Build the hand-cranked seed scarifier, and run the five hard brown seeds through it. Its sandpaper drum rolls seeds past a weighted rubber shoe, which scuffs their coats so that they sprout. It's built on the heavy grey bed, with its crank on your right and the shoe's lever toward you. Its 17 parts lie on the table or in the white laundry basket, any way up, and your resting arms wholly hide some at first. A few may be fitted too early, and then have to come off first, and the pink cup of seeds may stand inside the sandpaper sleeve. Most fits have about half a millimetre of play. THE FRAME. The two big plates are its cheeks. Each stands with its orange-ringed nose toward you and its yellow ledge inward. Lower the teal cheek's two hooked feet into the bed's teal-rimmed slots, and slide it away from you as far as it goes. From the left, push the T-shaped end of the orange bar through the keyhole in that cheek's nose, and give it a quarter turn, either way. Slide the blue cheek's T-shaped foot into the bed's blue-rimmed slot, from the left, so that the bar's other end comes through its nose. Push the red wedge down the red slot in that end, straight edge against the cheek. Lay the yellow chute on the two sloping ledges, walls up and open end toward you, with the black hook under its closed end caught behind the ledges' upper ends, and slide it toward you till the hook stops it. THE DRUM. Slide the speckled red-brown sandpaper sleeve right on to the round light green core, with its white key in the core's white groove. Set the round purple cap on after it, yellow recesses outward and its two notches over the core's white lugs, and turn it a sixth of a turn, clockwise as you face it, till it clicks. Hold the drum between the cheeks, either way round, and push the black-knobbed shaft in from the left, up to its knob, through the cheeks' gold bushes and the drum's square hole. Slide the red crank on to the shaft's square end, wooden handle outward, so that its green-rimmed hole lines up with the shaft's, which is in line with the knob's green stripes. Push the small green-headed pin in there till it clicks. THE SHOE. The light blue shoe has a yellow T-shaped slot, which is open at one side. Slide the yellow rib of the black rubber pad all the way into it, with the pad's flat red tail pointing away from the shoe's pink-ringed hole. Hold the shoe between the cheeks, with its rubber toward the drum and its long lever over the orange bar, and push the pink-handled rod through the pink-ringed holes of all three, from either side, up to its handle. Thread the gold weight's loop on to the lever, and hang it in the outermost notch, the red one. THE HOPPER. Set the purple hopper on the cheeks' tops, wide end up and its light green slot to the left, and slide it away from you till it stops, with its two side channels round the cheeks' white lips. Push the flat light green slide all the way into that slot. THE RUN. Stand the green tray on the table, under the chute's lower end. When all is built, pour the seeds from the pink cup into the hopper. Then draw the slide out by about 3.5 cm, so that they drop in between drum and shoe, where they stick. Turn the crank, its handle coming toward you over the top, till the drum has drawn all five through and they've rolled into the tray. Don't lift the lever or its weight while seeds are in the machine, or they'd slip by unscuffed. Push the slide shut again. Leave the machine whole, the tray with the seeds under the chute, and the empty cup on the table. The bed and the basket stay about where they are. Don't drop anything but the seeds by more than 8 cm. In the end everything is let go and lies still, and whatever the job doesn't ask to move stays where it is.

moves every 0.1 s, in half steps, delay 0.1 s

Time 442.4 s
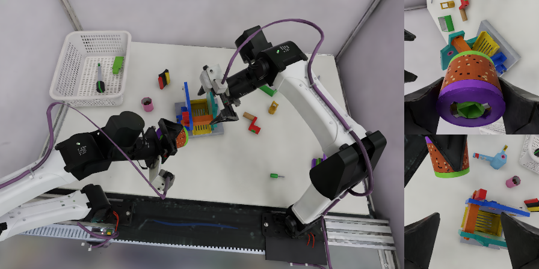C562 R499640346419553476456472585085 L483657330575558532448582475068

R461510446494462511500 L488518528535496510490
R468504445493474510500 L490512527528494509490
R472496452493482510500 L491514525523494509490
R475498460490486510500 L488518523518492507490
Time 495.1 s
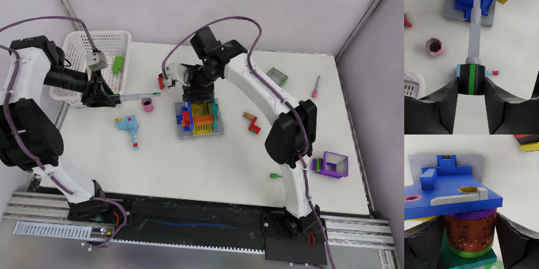C562 R494668380451585516484473595067 L436658363583555513528482406033

L556520537486508486490
L551534529487506487490
L537542517490502490490
L524540510492500491490
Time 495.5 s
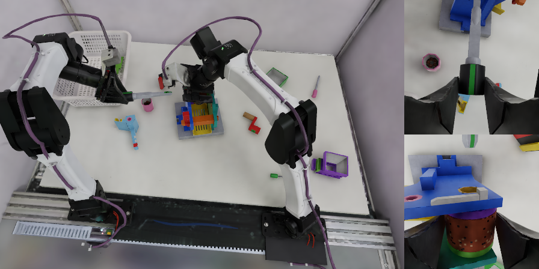C562 R494668380451585516484473595067 L444662369585552507522477405033

L525540503490498493490
L527538499489498494490
L531532495490498496490
L527526496492498494490
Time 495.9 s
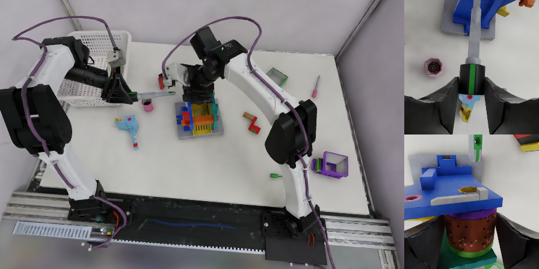C562 R494668380451585516484473595067 L447665370586551506521476405033

L523518495493498496490
L521512493493498496490
L523510492493498496490
L524510490493498496490
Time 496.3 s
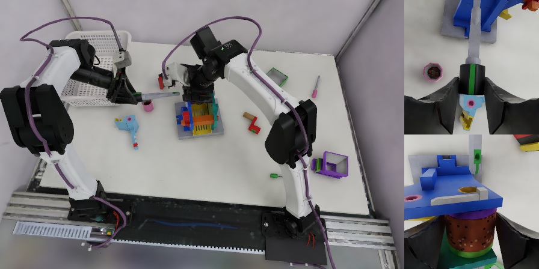C562 R494668380451585516484473595067 L449667371586551506522476405033

L520508489493498496490
L511504489494498494490
L507502487496498496490
L506502486496498496490
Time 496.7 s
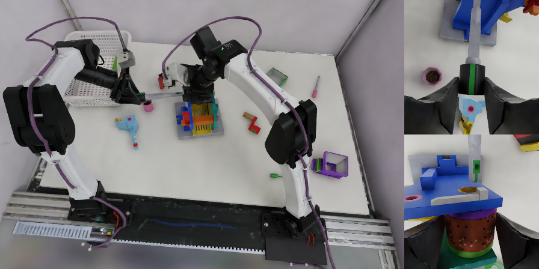C562 R494668380451585516484473595067 L451667372586551506522475406033

L506502486496498496490
L504502484496498496490
L504500487
L503496494
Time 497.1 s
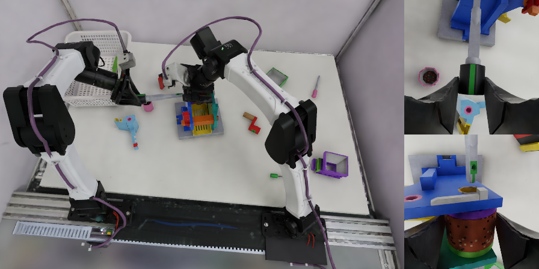C562 R494668380451585516484473595067 L452668370586550506522472406033

L501496499
hold
hold
hold
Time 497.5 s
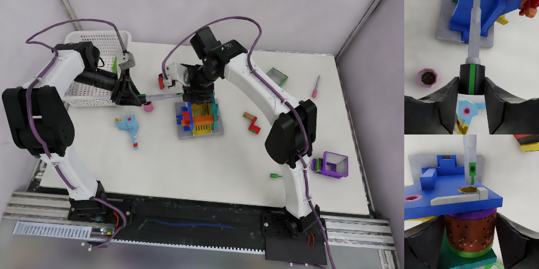C562 R494668380451585516484473595067 L452668370587549506522473406033

hold
R501500499 L506500500
L510500502
L514500503
L516500502
L517500503
L514498503
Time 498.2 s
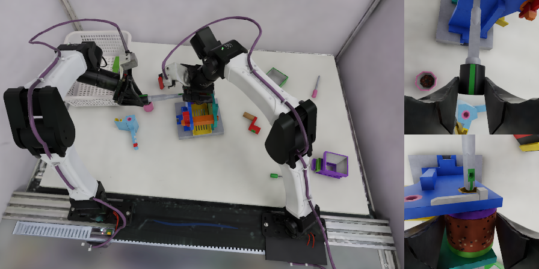C562 R494668380451585516484473595067 L454668370587549506522472406033

L516498504
L514498506
L517500506
L517500506
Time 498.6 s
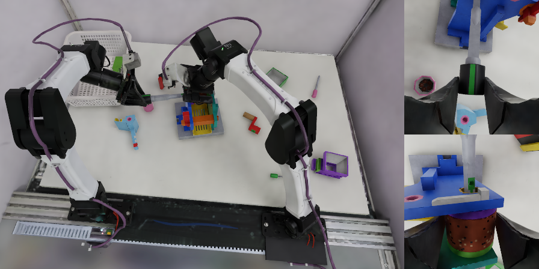C562 R495668380451586516484473595067 L457668370587549505522472406033

L516500504
L515500507
L514500509
L514500509
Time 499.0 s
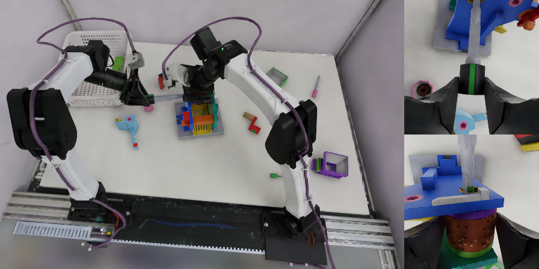C562 R495668380451586516484473595067 L459668370587549505522471407032

L508500506
L504500504
hold
hold
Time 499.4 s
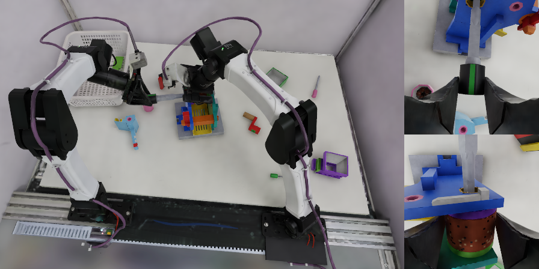C562 R495668380451586516484473595067 L461668371587549505522471407032

hold
hold
hold
hold
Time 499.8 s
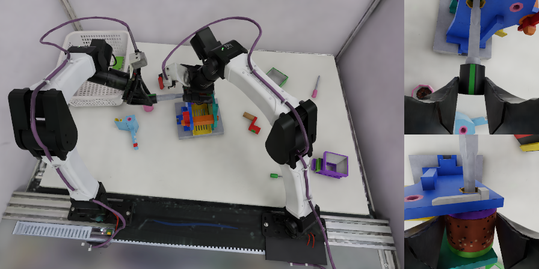C562 R495668380451585516484473595067 L461668371587549506522472407032

hold
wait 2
L510502502
L524502502500500500490
L535502505
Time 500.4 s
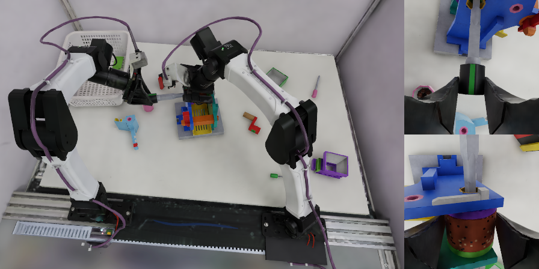C562 R495668380451585516484473595067 L462668371587549505522472407032

L540502509
L538502510
L534502512
L525502512
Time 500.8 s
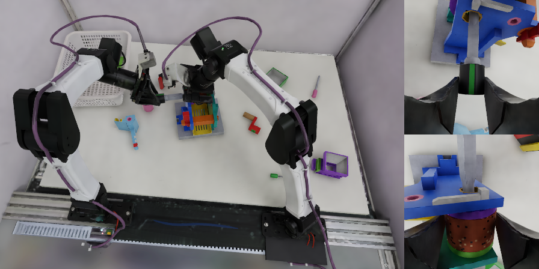C562 R495668380451585516484473595067 L468668372587549505521472406032

L523500509
L517500509501500501490
L517500509
L514502509
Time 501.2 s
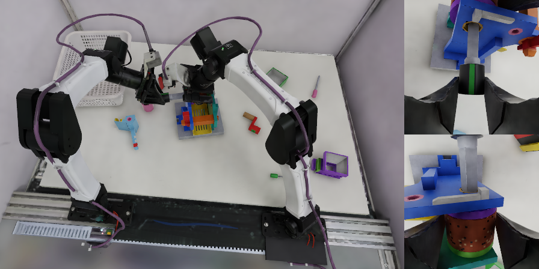C562 R495668380450585516484473595067 L471668372587548505521472406032

L517502509
L518502510
L513502507
L510502507
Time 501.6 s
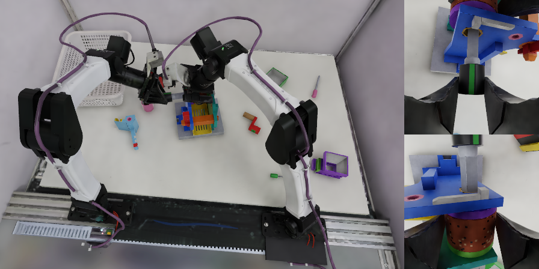C562 R495667380450585516484473595067 L474668373587549505521473406032

L504502507
L503502506
L503504506
L503504506
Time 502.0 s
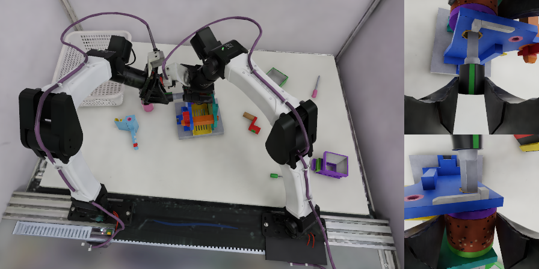C562 R495667380450585516484473595067 L474668373587549505521473406032

L503502506
L500502506
L500502506
L500504506
L500502506
L500502506
L500502506
R500502500499500499519 L500502506
R500502500499500499519 L500502506
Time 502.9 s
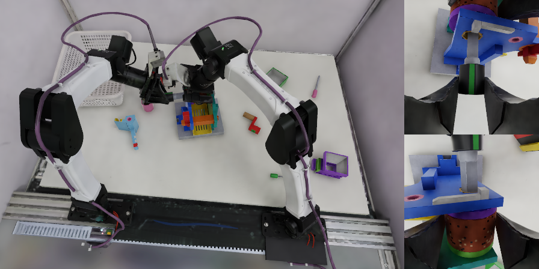C562 R495667380451585516484473595068 L474668373587549505521472406032

R500500500499500499518 L499502504
L499502504
L499502504
R501506499 L499502504
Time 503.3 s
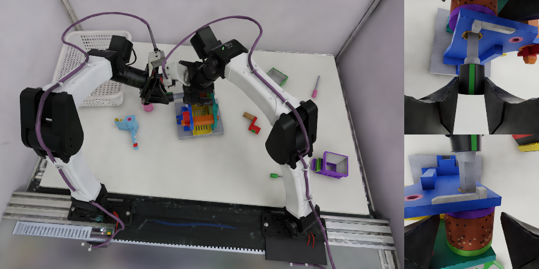C562 R494666380450585517484472595085 L474668373587549505521472406032

R500510497 L499500504
R504500496 L499500504
R509488494 L499500504
R513468493 L499500504
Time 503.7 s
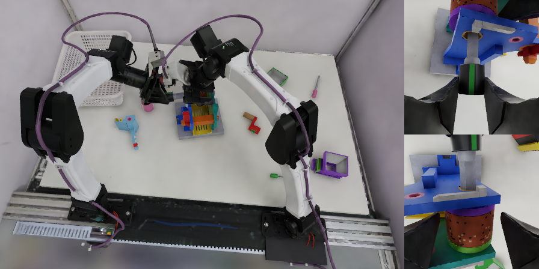C562 R495665380450585516484472595085 L474668373587549505521472406032

R518456493 L499500504
R523448492
R524450490
R523476489492500494500
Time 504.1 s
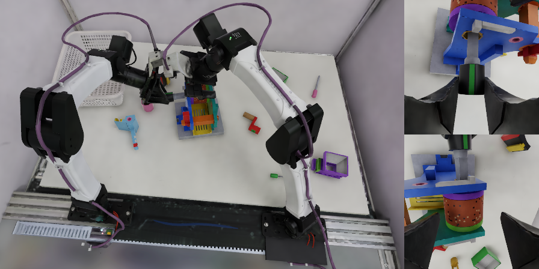C562 R497652380448583520485468594085 L474668373587549505521472406032

R518500487489500494500
R514526489486500491500
R509536492486500491500
R503532500490500496500
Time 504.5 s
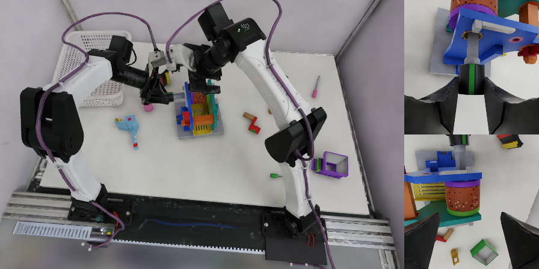C562 R499648378449584519485470594085 L474668373587549505521472406032

R500528503492500497500
R499526504493500499500
R499526504493500499500
R499524504493500499500
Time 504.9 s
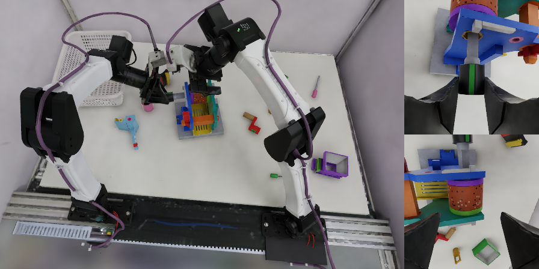C562 R499650378450585518485471595085 L474668373587549505521472406032

R497518503
R496508499
R497498497
R497490497
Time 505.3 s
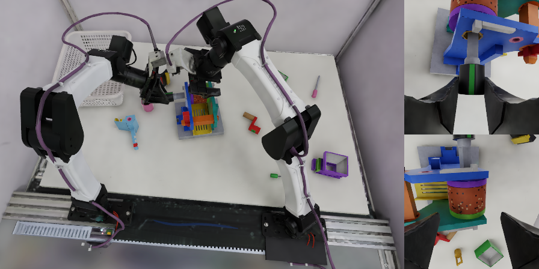C562 R499653378452586516485474595085 L474668373587549505521472406032

R497490497
R497490497
R499494499
R500496497
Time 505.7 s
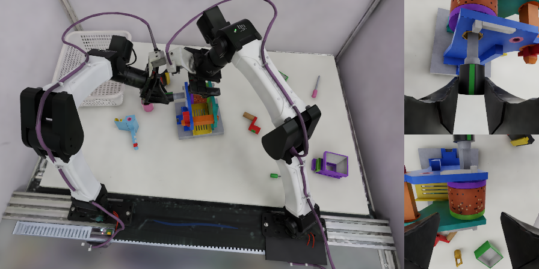C562 R499653378451586515484474595085 L474668373587549505521472406032

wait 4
L501498501500502500490
L501498501499506501490
L511498503499506501490
L520498503
L530500502
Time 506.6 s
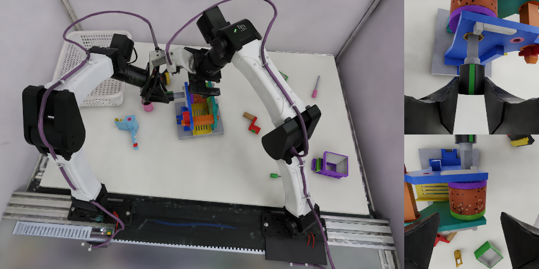C562 R499653378451586515484474595085 L476668374587550503518473405032

L531500500
L534500497493498499490
R500496500 L531500497492498497490
R500494500 L523498497492498497490
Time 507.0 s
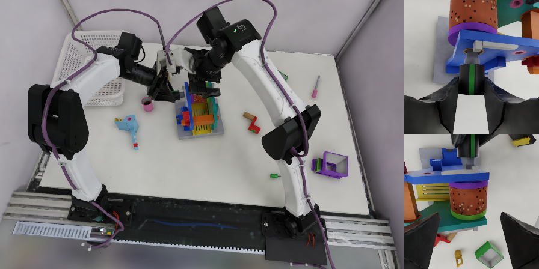C562 R499653378451586515484474595085 L481668375587550503517476405032

R499496501 L514498494492498497490
L511496492492500494490
L510496490494498494490
L510496493494498494490
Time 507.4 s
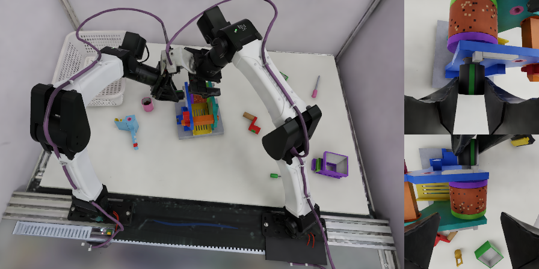C562 R499652378451586515484474595085 L482668375587550503518474405032

L511494494496498496490
L513494496
L513494499
L514494500500500500490
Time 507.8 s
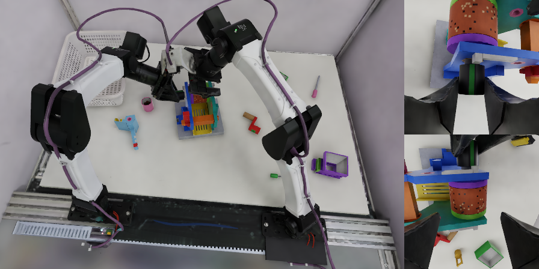C562 R499652378451586515484474595085 L483668375587550503519472406032

L514496500500502500490
L517496503500504500490
L517496500500504497490
L517496500501504493490
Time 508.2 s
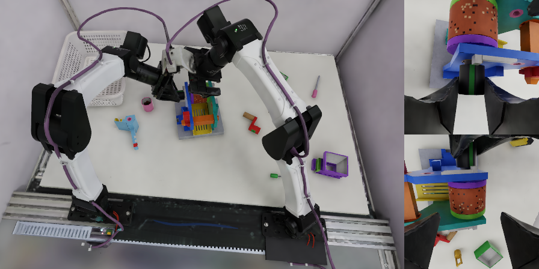C562 R499652378450585516485473595085 L483668375586551502519471406032

L517496500504502493490
R500504500 L517496500504502493490
L517496500504502493490
L517496500504502493490
L517496500504504493490
L517496500504504493490
L517496500504504493490
L517496500504502493490
L517496500504504493490
L517496500504504493490
L517496500504504493490
L517496500504502493490
L517496500504502493490
L508498500503502494490
L501498499503502494490
L503498497503502494490
L507496496503500494490
L510496496
L510494499503500497490
L510496502503502500490
L510496502503504503490
L511498503503506500490
L510500502503508497490
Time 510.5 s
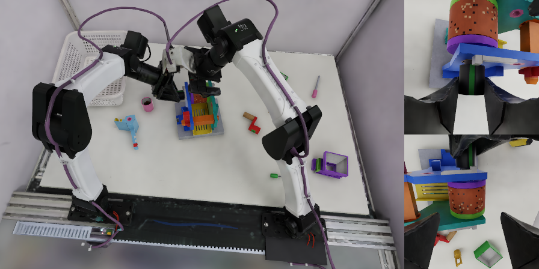C562 R499652378450585516485473595085 L483668375586552501519471406032

L511498500504506493490
L513498499506504489490
L514496497504500490490
L517494497504498490490
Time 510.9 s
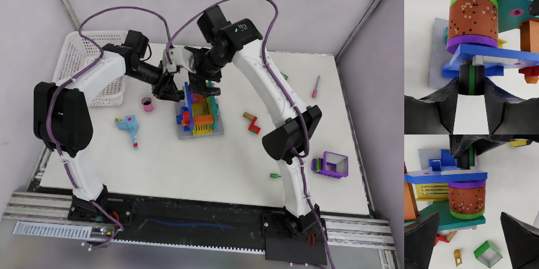C562 R499652378450585516485473595085 L483668375586552501519471406032

L517494500504498496490
L517494503503500500490
L516496504504504499490
L516496504504506499490
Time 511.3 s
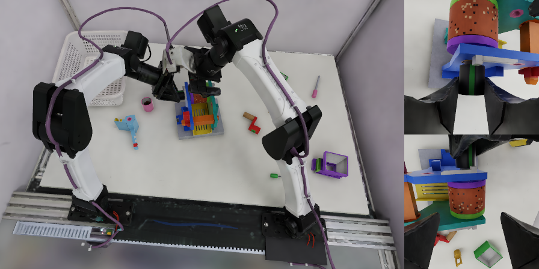C562 R499652378450585516485473595085 L483668375586552502520471406032

L514496503504504496490
L514496503504502493490
L513496502506502494490
L514496503506502494490
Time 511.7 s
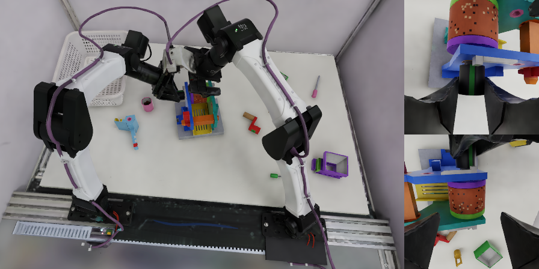C562 R499652378450585516485473595085 L483668375585552501519470407032

L514496503506502494490
L514496503506502494490
L514496503506502494490
L514496503506502494490
L513496502506502494490
L514496503506502494490
L514496503506502494490
L514496503506502494490
L514496503506502494490
L514496503506502494490
L514496503506502494490
L507498501506502494490
L500498500503500494490
L503498497504500493490
L507496496504498493490
L510494496504498496490
L511492497504498499490
L510494502503500503490
L508494503503502503490
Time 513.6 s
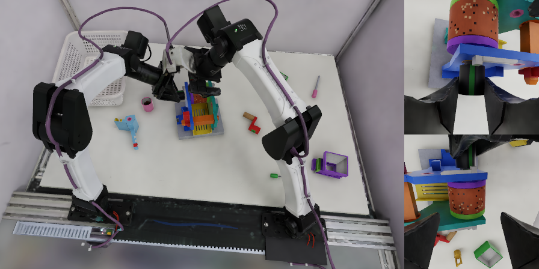C562 R499652378450585516485473595085 L483668375586551502520470407032

L510496504503506503490
L510498504503508500490
L510498502503508494490
L510498499506506489490
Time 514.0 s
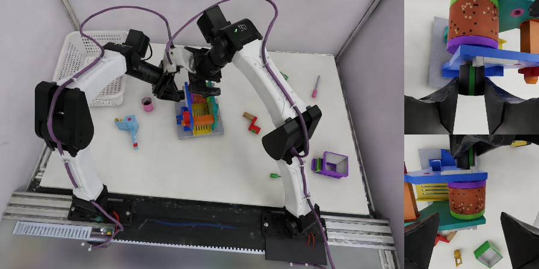C562 R499652378450585516485473595085 L483668375585553500519470407032

L513496499506502489490
L514496497506498489490
L514494497506496492490
L516490499504496496490
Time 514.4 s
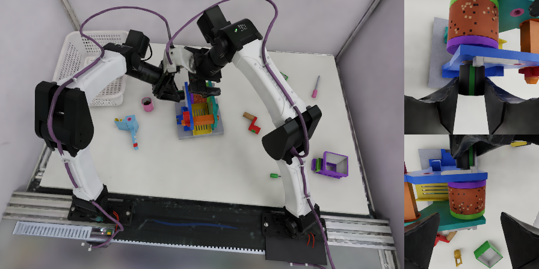C562 R499652378450585516485474595085 L483668375585552501519471406032

L516492502503500500490
L516494504503502503490
L513494504503504500490
L511496506503506497490
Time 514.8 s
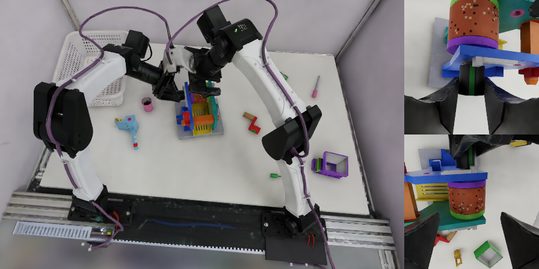C562 R499652378450585516485474595085 L484668375585553501520470407032

L513496504503504494490
L510494502504500493490
L507494499504500493490
L506494500504500493490
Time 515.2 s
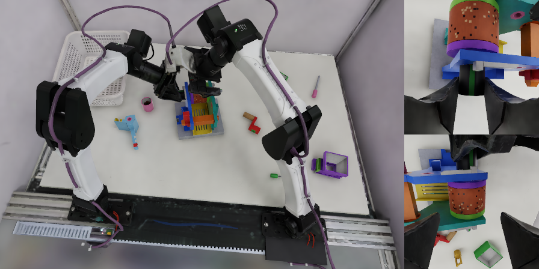C562 R499652378450585516485474595085 L485668375585553500519470406032

L506494500504500493490
L506494500504500493490
L504494499504500493490
L506494500504500493490
L506494500504500493490
L507494499504502493490
L507494499504500493490
L506494500504500493490
L506494500504500493490
L506494500504500493490
L507494499504502493490
R513490502503504500500 L507494499504502493490
R524482504503506500500 L506494500504500493490
R534470506506510500500 L506494500504500493490
R541450510508512503500 L506494500504500493490
